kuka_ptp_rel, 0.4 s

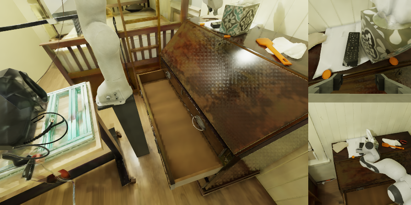R joints 17 7 -7 -119 -12 148 78, 631 111 353, 41 -4 -91, -23 -97 -6, 59. Camera 69 -627 528, 14 68 -72, 95 -29 -9

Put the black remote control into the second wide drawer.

PTP_REL {A1 5.14, A2 6.14, A3 -2.96, A4 9.42, A5 -5.64, A6 -6.43, A7 15.00}
GRIP(77.8)
